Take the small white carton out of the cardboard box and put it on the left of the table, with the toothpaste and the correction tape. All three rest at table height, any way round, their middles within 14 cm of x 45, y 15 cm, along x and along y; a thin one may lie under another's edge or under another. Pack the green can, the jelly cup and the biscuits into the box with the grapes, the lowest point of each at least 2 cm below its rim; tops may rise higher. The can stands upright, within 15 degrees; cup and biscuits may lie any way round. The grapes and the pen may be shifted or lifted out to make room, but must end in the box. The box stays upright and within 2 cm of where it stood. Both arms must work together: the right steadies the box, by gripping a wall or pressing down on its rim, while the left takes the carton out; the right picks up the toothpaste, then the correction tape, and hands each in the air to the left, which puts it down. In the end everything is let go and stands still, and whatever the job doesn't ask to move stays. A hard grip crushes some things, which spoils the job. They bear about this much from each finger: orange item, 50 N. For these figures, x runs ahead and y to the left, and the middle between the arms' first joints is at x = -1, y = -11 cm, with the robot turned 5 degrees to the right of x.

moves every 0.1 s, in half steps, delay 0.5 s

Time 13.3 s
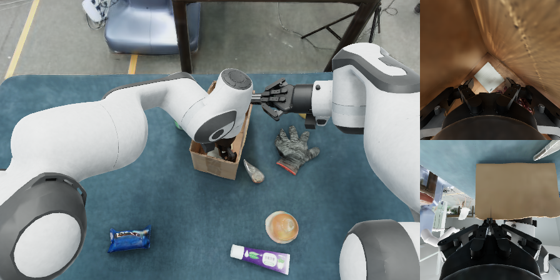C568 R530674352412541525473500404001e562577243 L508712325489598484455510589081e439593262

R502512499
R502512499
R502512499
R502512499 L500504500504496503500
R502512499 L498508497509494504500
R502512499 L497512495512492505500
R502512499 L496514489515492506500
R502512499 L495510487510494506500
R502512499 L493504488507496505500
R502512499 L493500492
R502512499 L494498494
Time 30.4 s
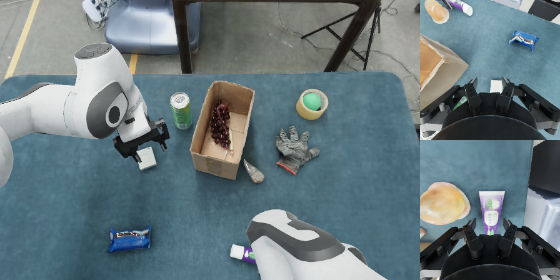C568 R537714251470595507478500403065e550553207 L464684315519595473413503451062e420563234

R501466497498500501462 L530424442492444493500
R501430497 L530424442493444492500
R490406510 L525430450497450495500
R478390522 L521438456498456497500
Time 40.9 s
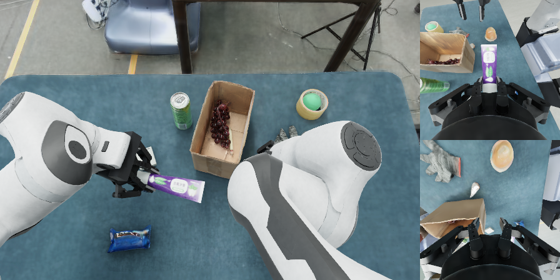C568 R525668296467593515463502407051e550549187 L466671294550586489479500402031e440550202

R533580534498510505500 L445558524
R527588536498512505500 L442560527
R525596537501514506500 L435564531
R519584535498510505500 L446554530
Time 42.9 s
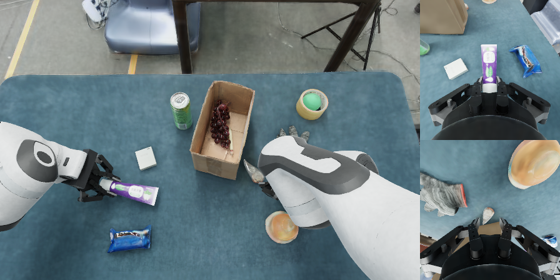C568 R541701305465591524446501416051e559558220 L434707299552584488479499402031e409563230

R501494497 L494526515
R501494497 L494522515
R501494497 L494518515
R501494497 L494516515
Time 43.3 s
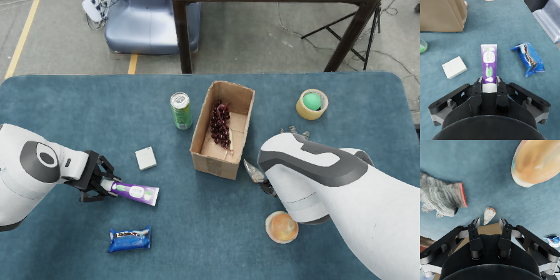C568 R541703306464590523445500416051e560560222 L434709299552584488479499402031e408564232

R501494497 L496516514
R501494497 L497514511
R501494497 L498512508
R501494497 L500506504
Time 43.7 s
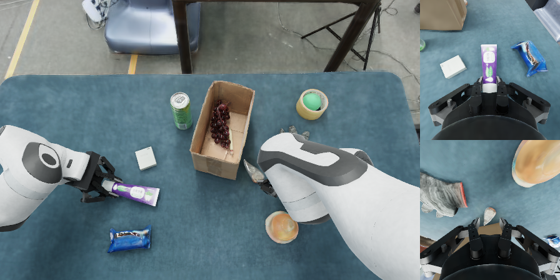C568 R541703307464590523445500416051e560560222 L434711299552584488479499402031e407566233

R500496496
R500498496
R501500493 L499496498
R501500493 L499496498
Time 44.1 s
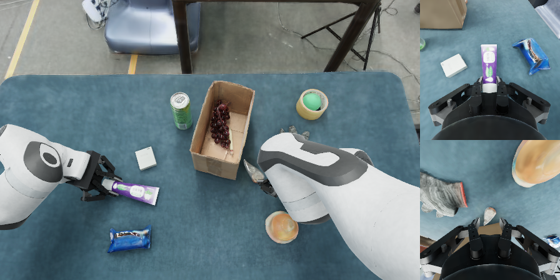C568 R541703307464590524445500416051e560560222 L433712301552585488478500402031e407567234

R499500494 L499496498
R500500496 L499496498
L499496498
L499496498
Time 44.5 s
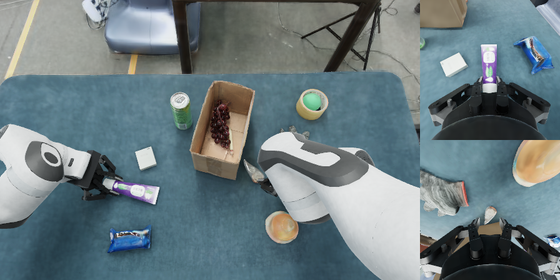C568 R541702307465590524445501416051e560559222 L433713301552584488478500402031e406567235

L499496498
L499496498
L499496498
L499496498
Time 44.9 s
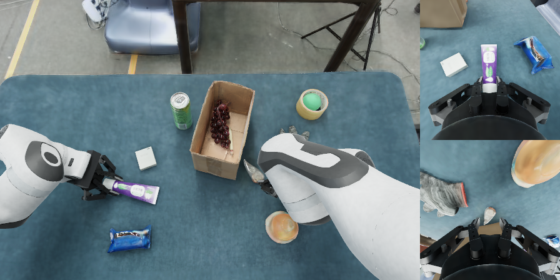C568 R541702306465591524445501416051e560559221 L433713301552584488478500402031e406567235

L499496498
L499496498
L499496498
L499496498
L501496497
L500498496
L502498495
L502500495
L502500495
R493526504500510500500 L502500495498500501523
R488552507500518500500 L502500495498500501523
R484570509500518500500 L501500497498500501523
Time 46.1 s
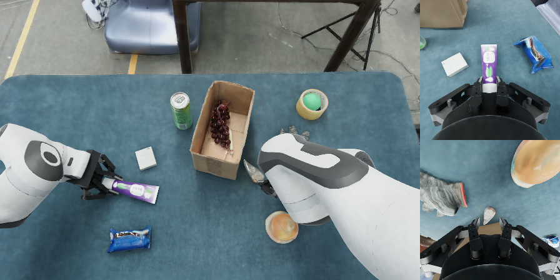C568 R541702306464590523446500416051e560559221 L433713302552585489478501402031e406567235

R483586514499512498500 L501500497498500501515
R486574517499506498500 L502470499
R494554522 L503440498
R498536522 L502440499
R500522521 L519428497
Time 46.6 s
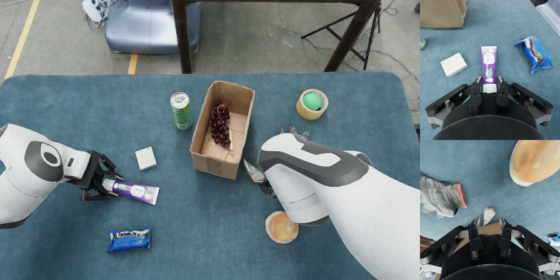C568 R540704305465590525441500419051e560560223 L433713301552585489478500402051e407567234

R501514518505502497500 L535424492501496502500
R502514515 L549422489
R499516510 L562422488501496502500
R497516506 L568422487
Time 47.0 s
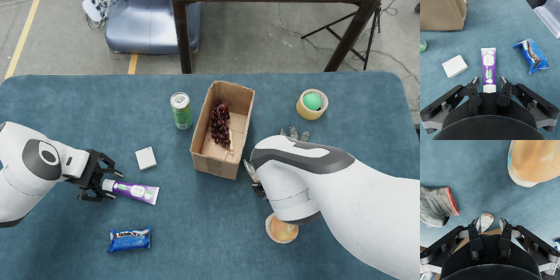C568 R539712305465591524440498420051e561564229 L433708301552585487476500403054e409564232

R500512504 L576426488501494502500
R502506503 L578426489503494501500
L578428489503494501500
R503494501 L578428489503494501500
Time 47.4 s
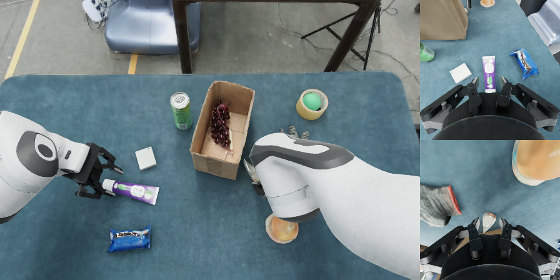C568 R539712307467591526439500421051e562565230 L438697300549586487475499403054e416559225

R502492499501500502460 L576428488503494501500
R499494498501500502460 L577426490503494501500
R498494497500500500460 L577426490503494501500
R498496497500500500465 L579426490503494501500
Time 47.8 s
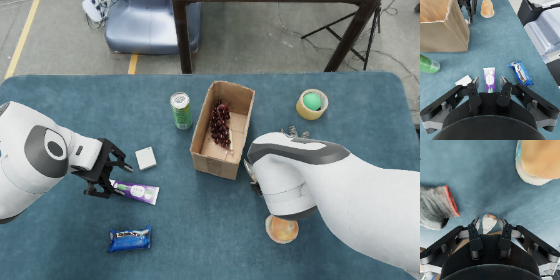C568 R539714308467591526439500421051e562567232 L449687298547587487474499403054e425554217

R500496496500500500465 L579426490504494500500
R500496496500500500465 L579428490503494498500
R500496496 L579426490503496498500
R500496496 L580426492
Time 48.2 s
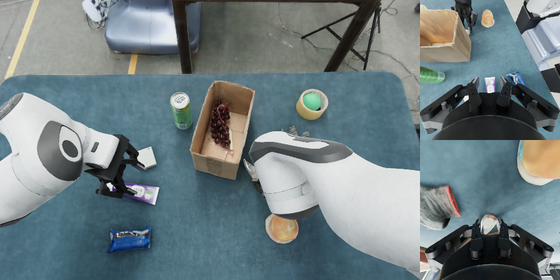C568 R539714308467590526439500421035e563567232 L459677296544589487474499403054e435551208

R500496496 L582424496503496498500
R507466487 L584422499
R516436480 L586420498503496496500
R518408474 L565440503502496495500
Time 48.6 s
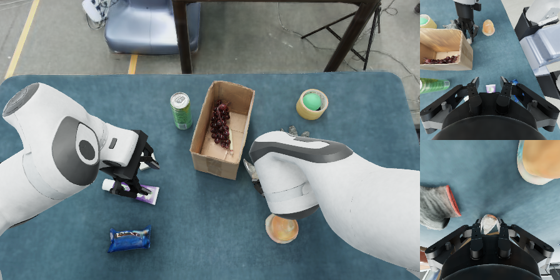C568 R539714308466590526439500421035e563567232 L469667294541590488474499404054e442550198

R517390472 L544460505501496493500e500500488
R515384469 L528478510500496491500
R508384468 L519488510499496489500
R502390471 L516490512499496489500
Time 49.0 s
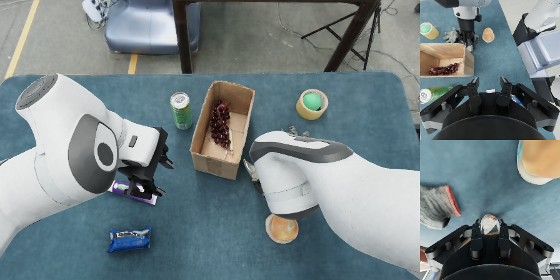C568 R539712308467590527439501421035e562565229 L479657292538592488473499404054e447550190

R497394474494502501490 L515492510499496489500
R495398478493500499490 L516494509498496492500
R495400478493500499490 L514496508498498492500
R495402478495500498490 L513498507
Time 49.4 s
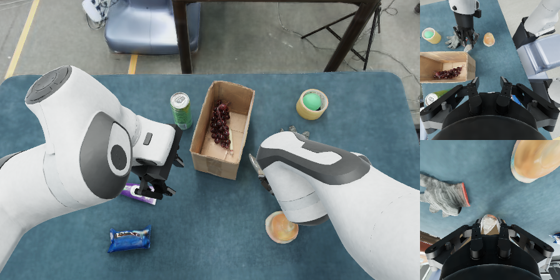C568 R542695307466590528439502421035e559557215 L483653291537592489474500404054e449550187

R480406472495494498490 L508500507
R470410466495490498490 L506502506
R461416462495486498490 L503502505
R445438458494480497490
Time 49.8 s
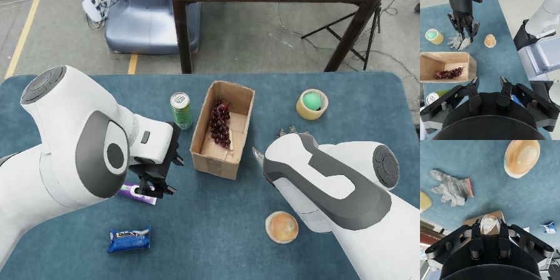C568 R541681307466590528440502420035e555552203 L484653292539591490475500403054e449550187

R430458452494476497490
R421474452493472495490
R416490451493470495490
R416500451494468494490
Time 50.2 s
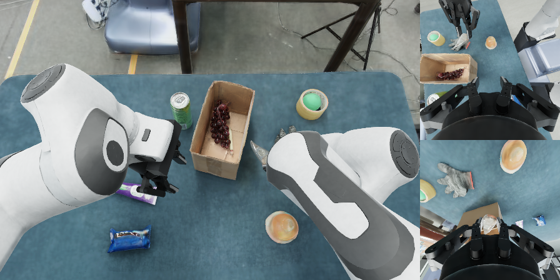C568 R537667305463589526444502417035e552549192 L485652292541590490476500403054e448550188

R419504453495466496490
R422508454497464495490
R428508457497466495490
R438508461498470497490
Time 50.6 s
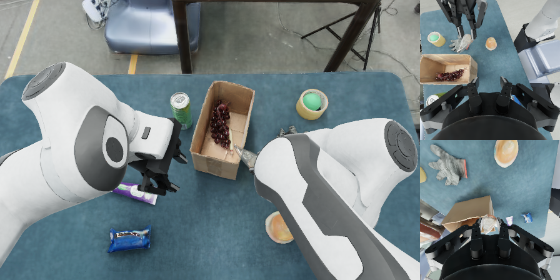C568 R525661300460589521456501410035e550549185 L485653293542590489476500403054e447550189

R449508469496474497490
R468506479496482497490
R474508482496486497490
R477508488496486497490
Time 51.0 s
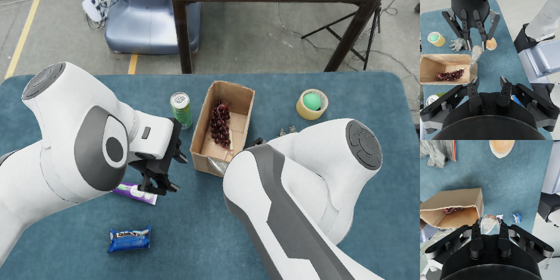C568 R512661294458590514472501404035e549549183 L485653293542590489476500403054e447550189

R475510489496486497490
R475510489495488498490
R476510490495488498490
R480510493495490498490
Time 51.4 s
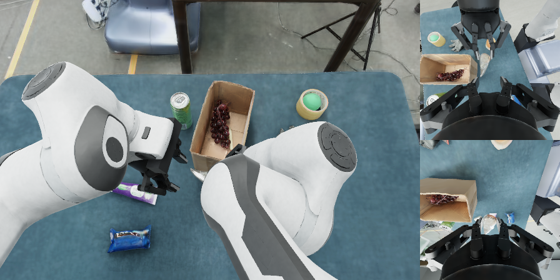C568 R505662290457590510481502402035e548549183 L485653293542590489476500403054e447550189

R479512496495490498490
R479512496495490498490
R483512498495492498490
R489510501495494498490
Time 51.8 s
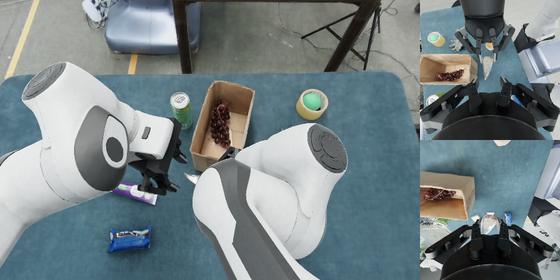C568 R502662288457590508486502401035e548549183 L485653293542590489476500403054e447550189

R493508504495494498490
R496508505495496498490
R496508505495496498490 L498502497
R496508505495496498490 L498502497
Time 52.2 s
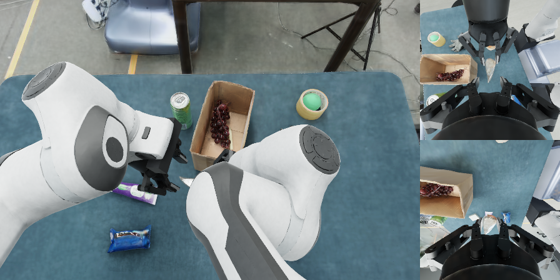C568 R499663287457590506489502401035e548549183 L485653293542590489476500403054e447550189

R497508504 L498502497
R497506504 L498504497
L498504497
L498504497
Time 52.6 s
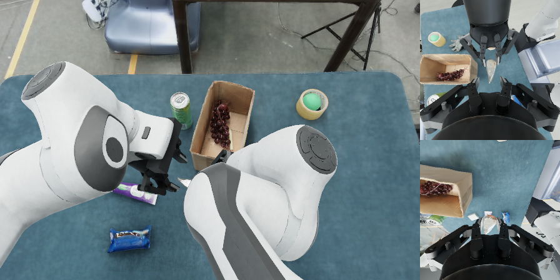C568 R499663287457590506490502401035e548549183 L485652293542590490476500403054e448550189

L498502497
R501496497
R501496497
R503496496
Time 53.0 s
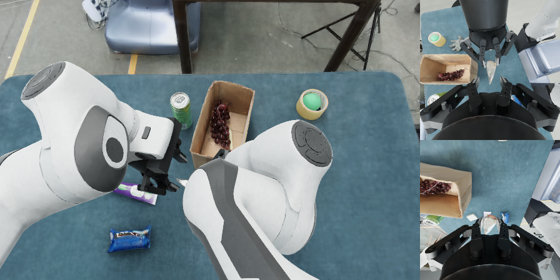C568 R498664288457590503493500400035e548549185 L485652293542590490475500403054e448550188

R503496498
R503496498
R503496498
R503496496
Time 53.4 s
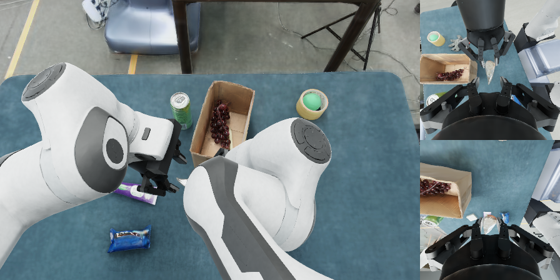C568 R498664288457590503492500400035e548549186 L485653292541590489475500403054e448550188

R503496496
R503496496
R503496496
R503498496
R503500496
R503502496
R503504496
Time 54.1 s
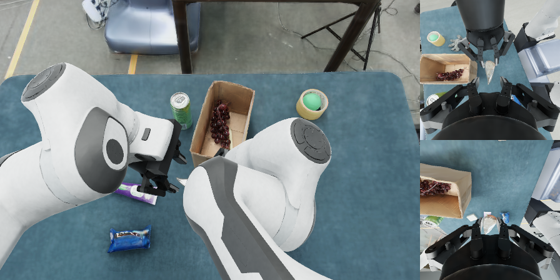C568 R498664288457590503492500400035e548549186 L485652292541590489475500403054e448550188

R503504496
hold
hold
hold
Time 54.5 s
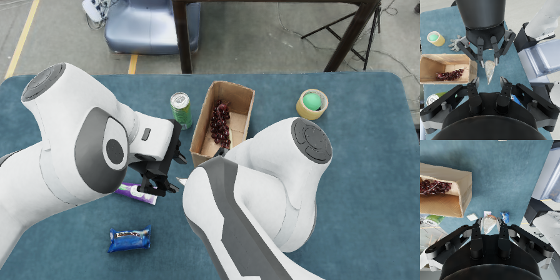C568 R498663288458590503492500400035e548549185 L485652292541590489475500403054e448550188

hold
L508520498
L516538496500496500500
L522554495
L529562498502492499500
L533560502501492497500
L538554506499492494500
L535538510498492492500
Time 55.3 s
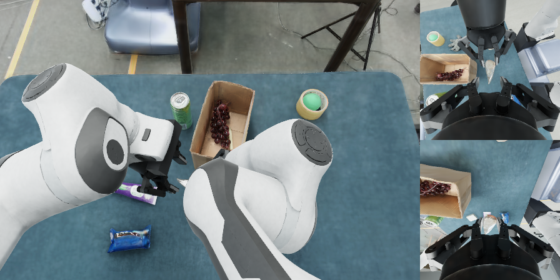C568 R499664287458591503492500400035e548549185 L485654291541591489475499403054e448550188

L531524515497490490500
L528514517499490489500
L526508518499490489500
L525508516499490489500
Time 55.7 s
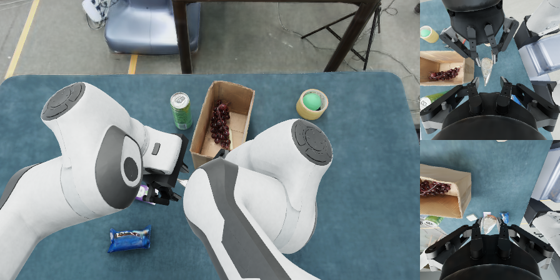C568 R499664287458591503492500400035e548549185 L486662289537593490474500403054e449550189

L525508516499490489500
L521508513498492492460
L516506509497496495460
L510502506498498497460
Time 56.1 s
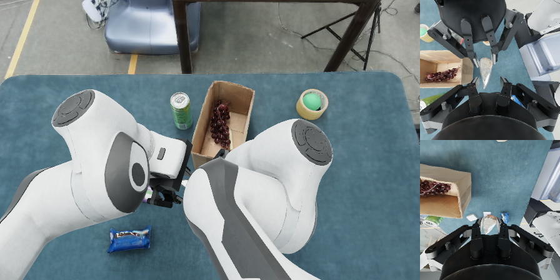C568 R499664287458591503492500400035e548549185 L487664289537592490475500403054e448550190

L507496505498500497464
L505494504499500498473
R497498504 L502494503499500498473
R497498504 L502494503499500498473
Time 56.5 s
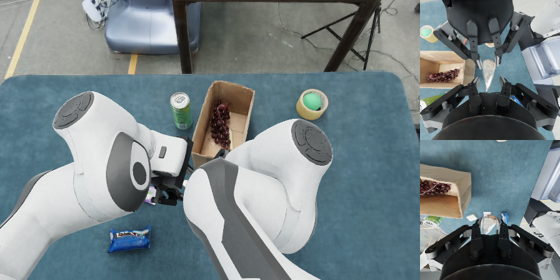C568 R499664287458591503492500400035e548549185 L489665290540591491478500402031e447550192

R497498502 L502494503
R497498502 L502494503
R497500502 L501494502
R496500500 L501496502
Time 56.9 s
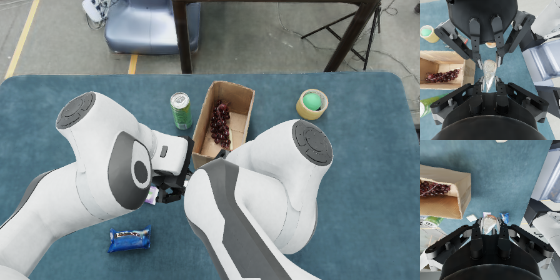C568 R499664288458591504491500400035e548549185 L490665291541591491478500402027e446550193

R496500500
R496502500
R495502498
R495502498
R496502497500498500526
R496502497500498500526
R496502497500498500526
R497502499500500500517
R501502502500500500505 L493508495
R504502503 L491510491
R505502504 L492510493
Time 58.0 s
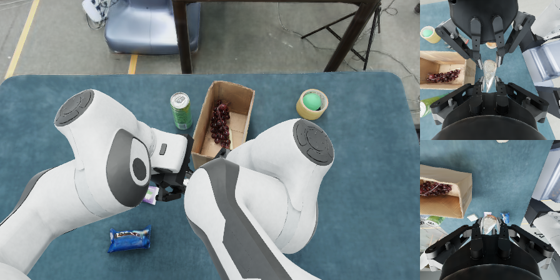C568 R499663288458591504491500400044e548549185 L490664291542590490478500402027e446550194

R505502504 L492508493
R505502504 L490508494
R505502504 L492504498
R504502503 L493502499
